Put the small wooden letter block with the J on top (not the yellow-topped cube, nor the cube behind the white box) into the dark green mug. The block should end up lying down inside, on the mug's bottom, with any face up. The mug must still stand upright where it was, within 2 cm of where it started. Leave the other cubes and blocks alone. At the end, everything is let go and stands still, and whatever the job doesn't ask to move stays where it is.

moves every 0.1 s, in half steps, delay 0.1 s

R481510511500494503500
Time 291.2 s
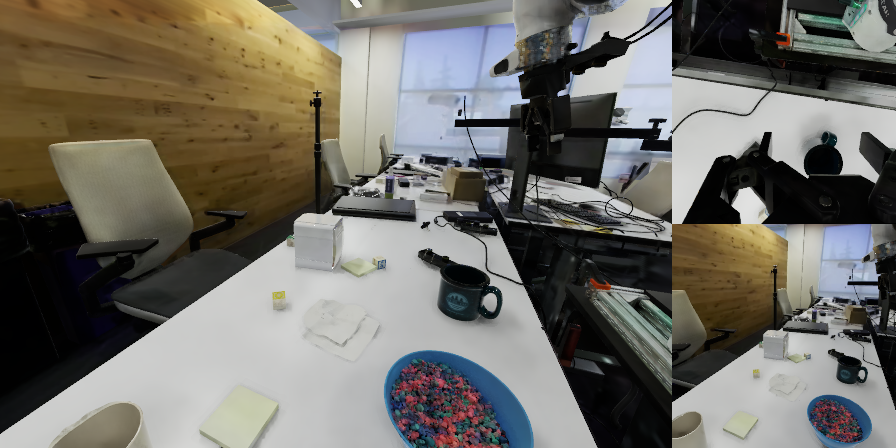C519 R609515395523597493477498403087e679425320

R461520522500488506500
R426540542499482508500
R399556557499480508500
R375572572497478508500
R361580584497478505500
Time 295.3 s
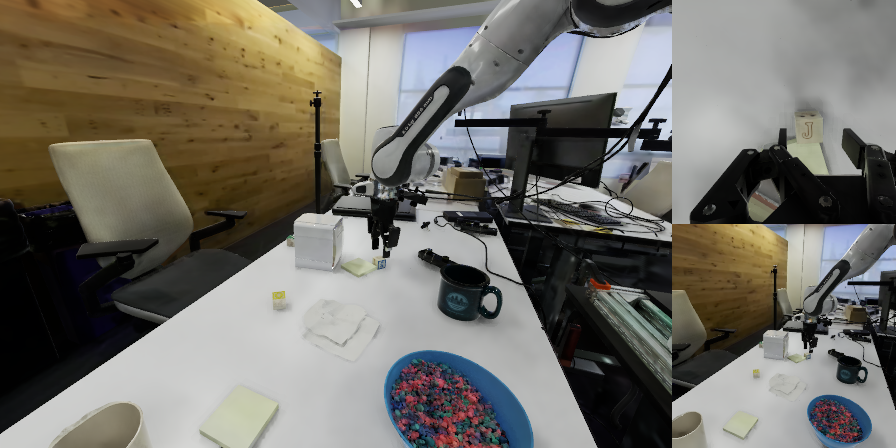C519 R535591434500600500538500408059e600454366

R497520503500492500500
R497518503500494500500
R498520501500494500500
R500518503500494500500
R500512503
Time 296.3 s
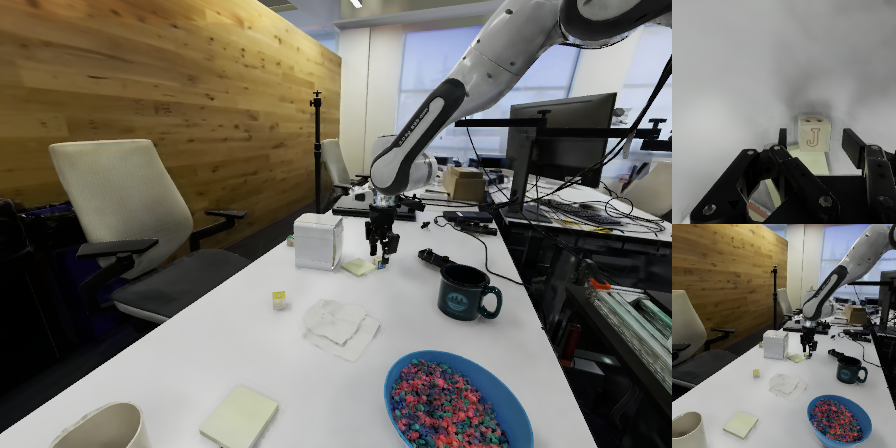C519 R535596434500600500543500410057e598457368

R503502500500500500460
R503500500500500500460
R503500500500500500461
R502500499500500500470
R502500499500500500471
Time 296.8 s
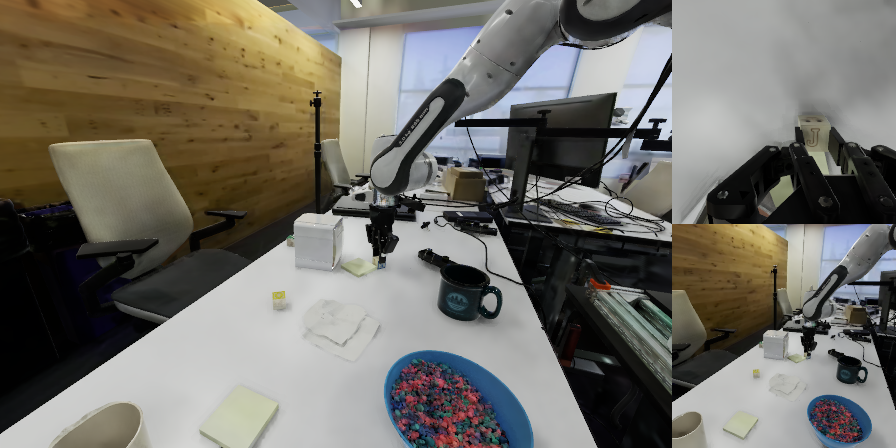C519 R535596434500600500543500410029e599456368

R502500499500500500471
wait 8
R502478499
R502458499
R508418488
R516384479
R541364444
R565358413
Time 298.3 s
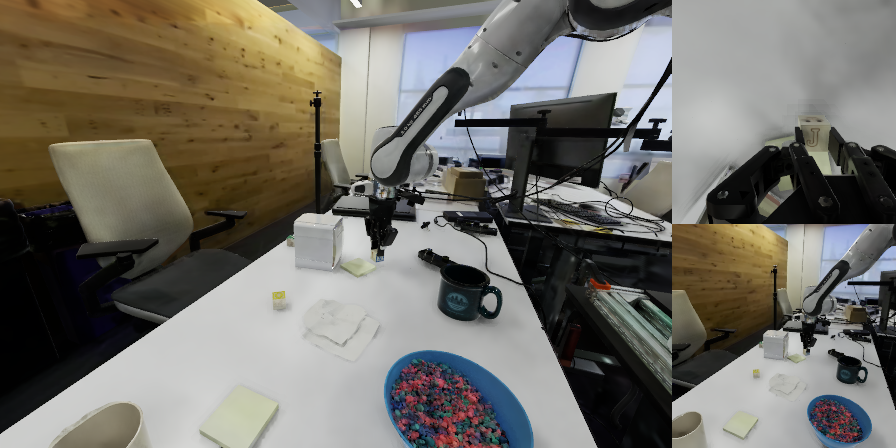C519 R533586435498600501543502410029e603451365

R588378381498502494490
R603398359498504494490
R613424346499504493490
R618442342500506494490
R617456345500506497490
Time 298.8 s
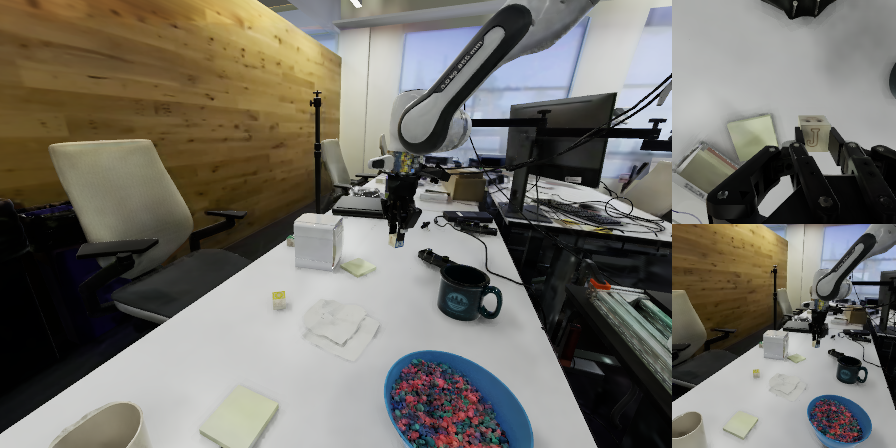C519 R546570414500600499545500411029e617434353

R616464346502506499490
R608472358503506500490
R600476367501506502490
R584478386501506502490
R572480402501506502490
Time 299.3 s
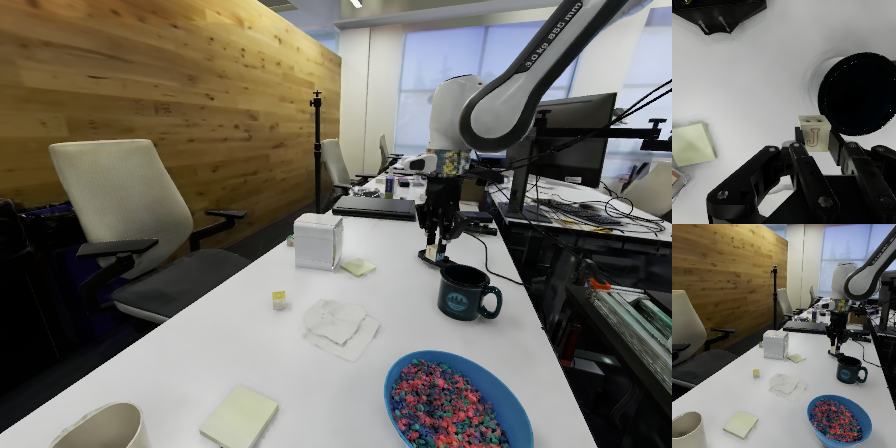C519 R563568390501600499546498411029e633425342

R554480428503508503490
R540482445503508503490
R525484465503506503490
R514484480501506502490
R508486488501506502490
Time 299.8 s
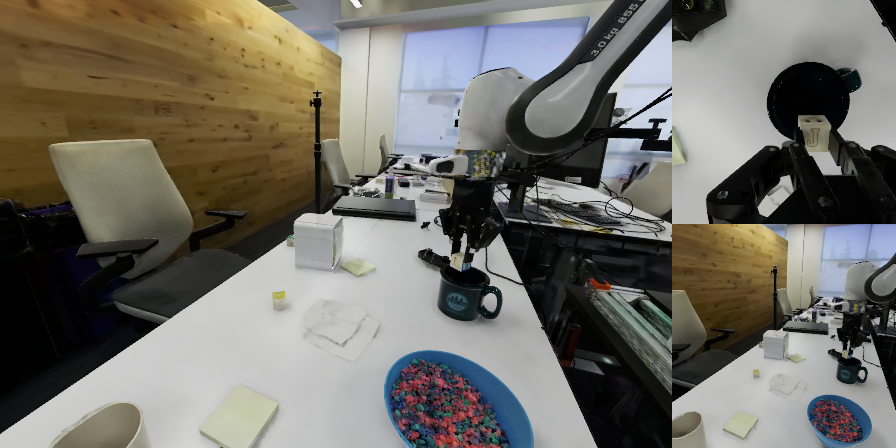C519 R570567381501600499545499411029e642422337

R503488492501506502490
R503488492501506502490
R503488492501506502490
R502488493
R503490495
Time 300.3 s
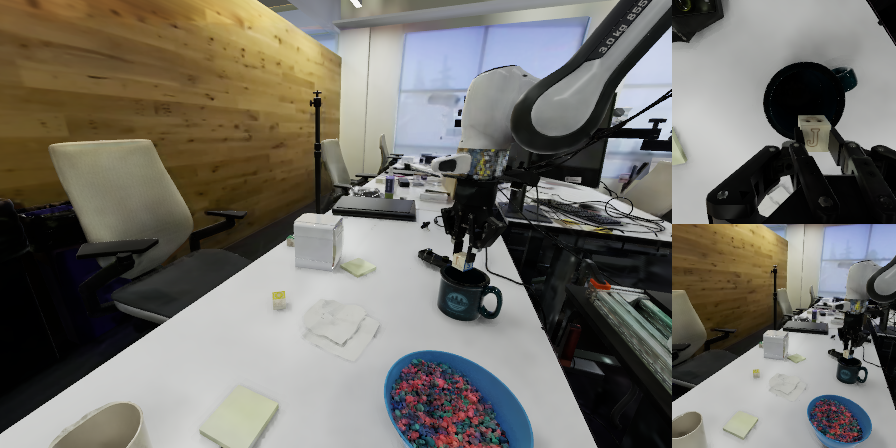C519 R570566380500600500544499410029e643422337

R504494499
R504498502
hold
hold
hold
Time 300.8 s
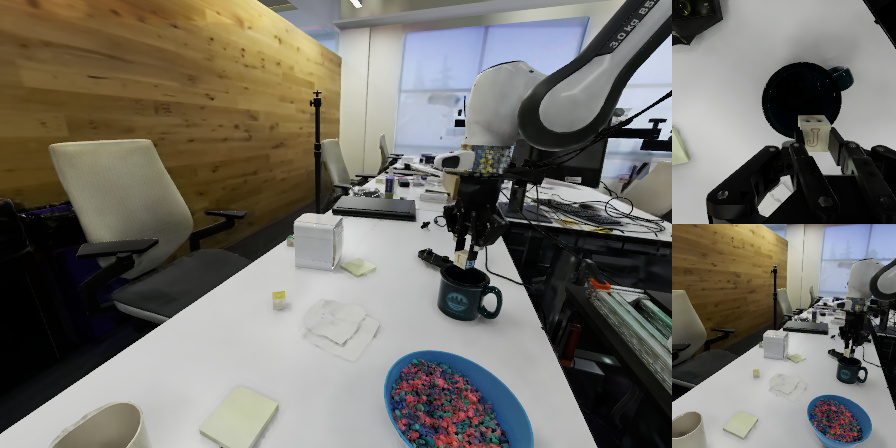C519 R570565380499600500543500410029e645421336

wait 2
R512514514
R523524527
R525548529
R519568528
R510584521
R502594514
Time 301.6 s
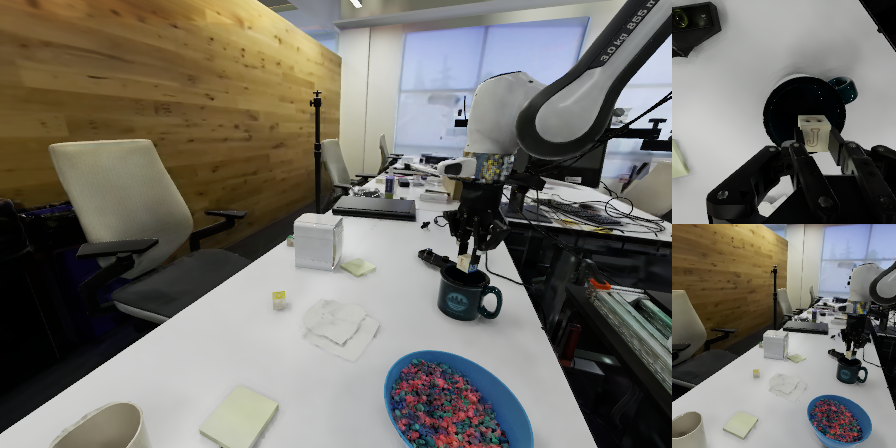C519 R574571383500600500542500409029e641422339

R498590510
R495584510
R492568506
R488554508
R485540507
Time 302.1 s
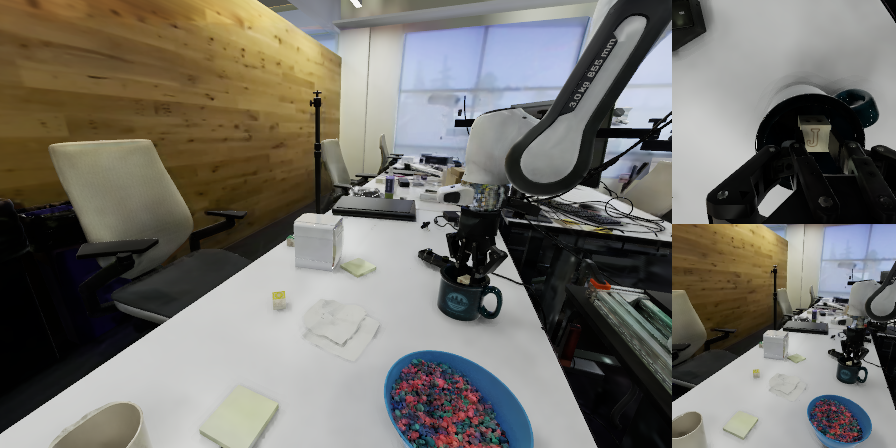C519 R576584383501600500542499409029e630426343

R484528509
R485520510
R485514510
R488510510
R488510510
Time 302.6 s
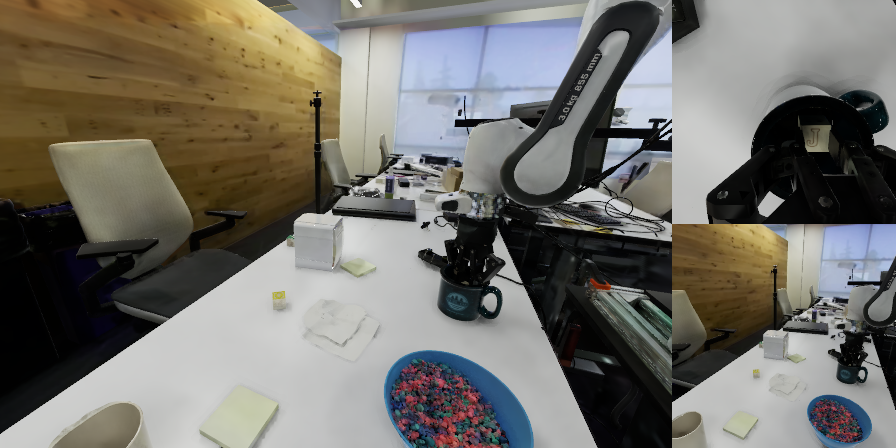C519 R575586383501600500542499409029e626427345

R488510510
R492510509
R497508508500500500514
R500504506500500500509
R500502503500500500509
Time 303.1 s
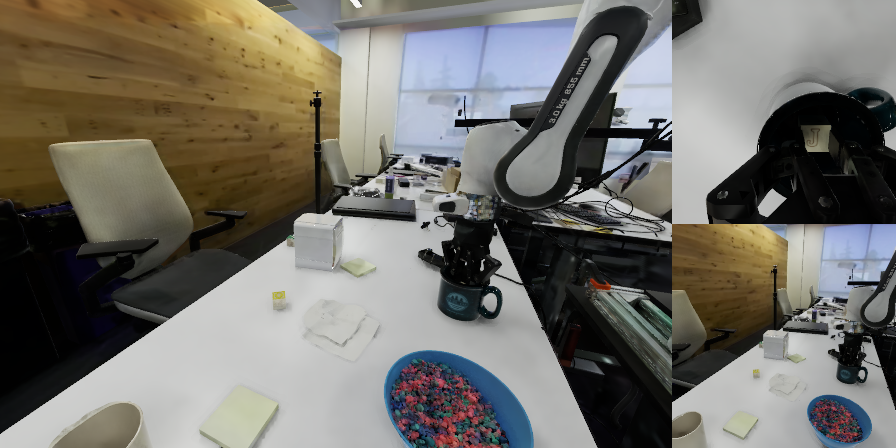C519 R574588384500600500543500410035e624428345

hold
hold
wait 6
R502466499
R502436499
R502394499
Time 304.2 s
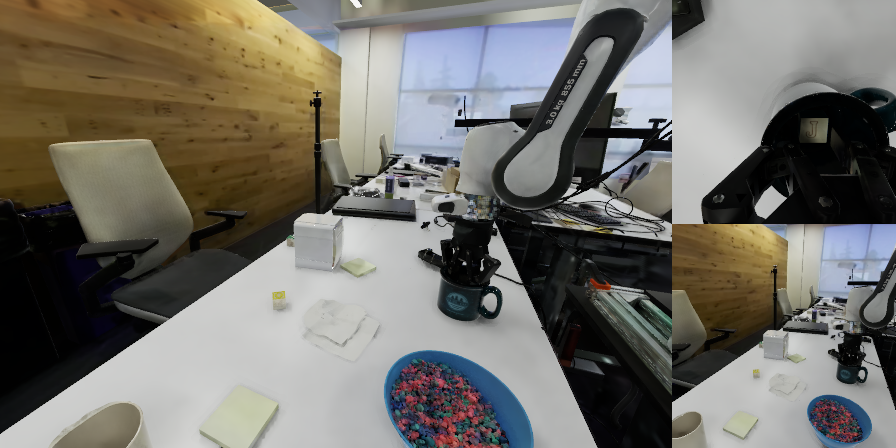C519 R573586385500600500543500410038e627427344

R506358495
R506340492500502500540
R509336489500504500540
R515382490502504499540
R519428492500504497537
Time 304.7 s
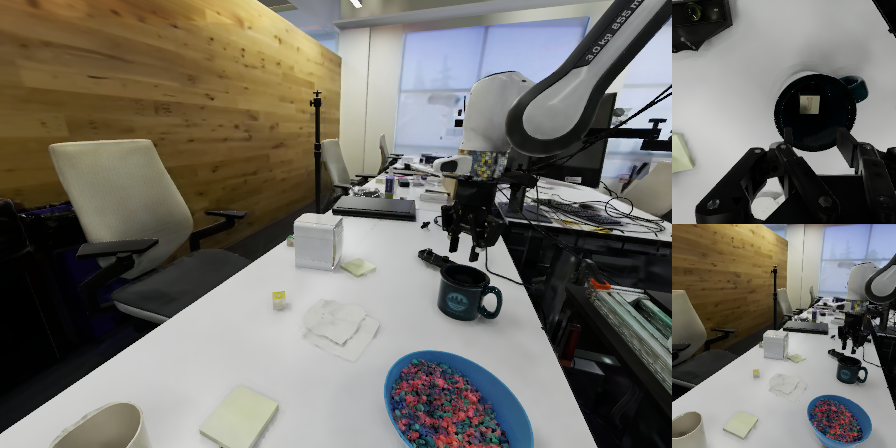C519 R571562385498600499544500410058e644422337

R522470495502504496529
R523496496502504493520
R521504497502504493512
R520504499502504493500
R514502498500504494500
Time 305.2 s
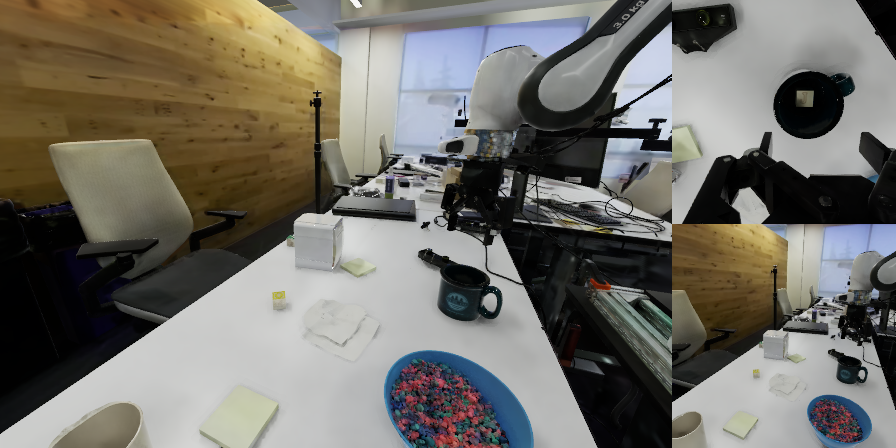C519 R573559384499600500544500410087e652421334

R509498498
R503496497
R497496497
R497496497
R496496495
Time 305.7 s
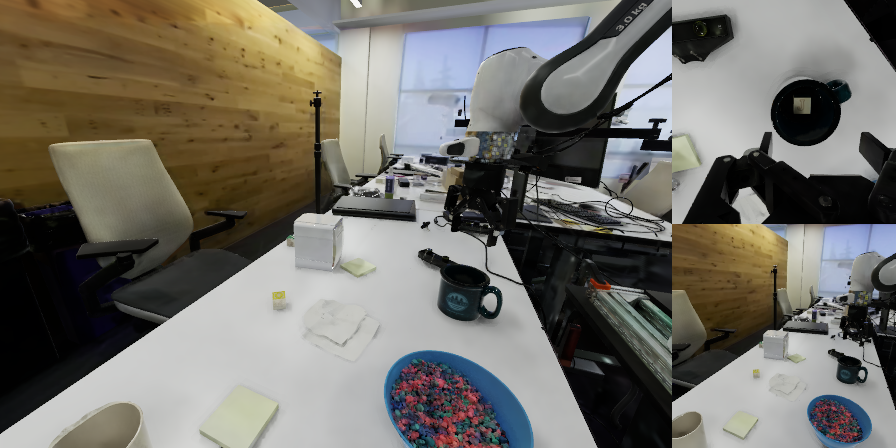C519 R574559384501600500542500409087e652421334

R497498497
hold
hold
hold
hold
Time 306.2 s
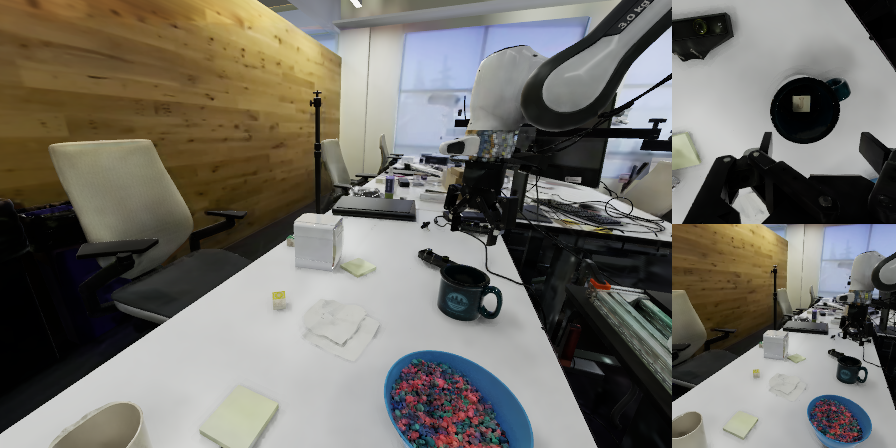C519 R574559384500600500543500409087e652421334

hold
hold
hold
hold
hold
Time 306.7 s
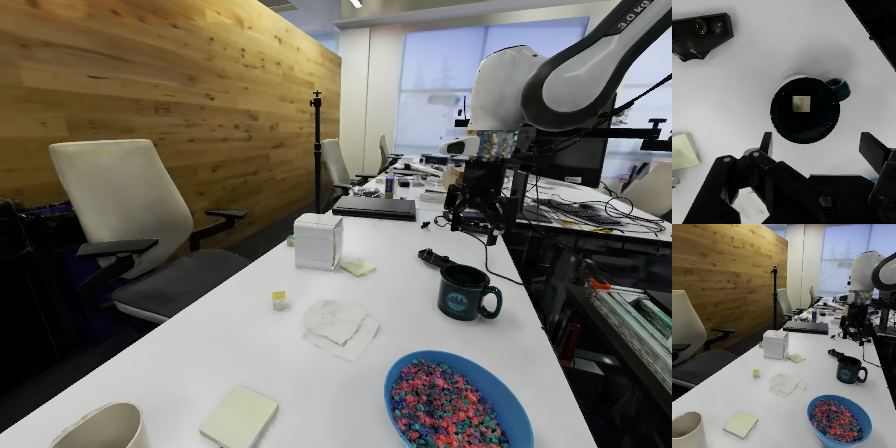C519 R574559384500600500543500409087e652421334

hold
hold
hold
hold
hold
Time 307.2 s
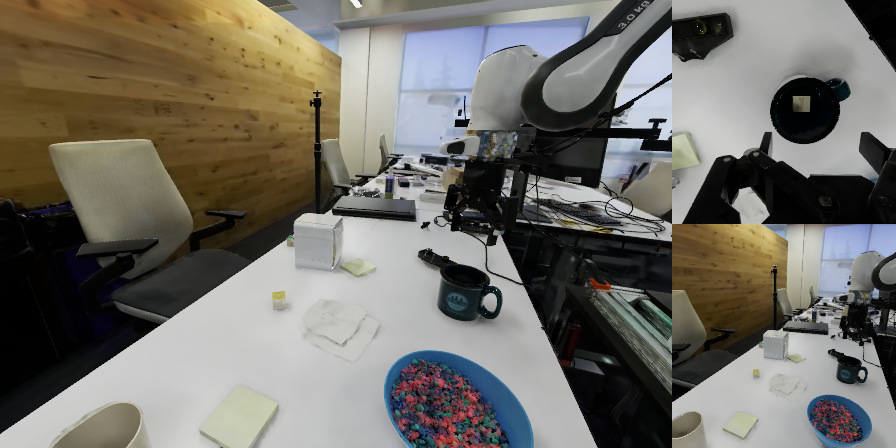C519 R574559384500600500543500409087e652421334

done
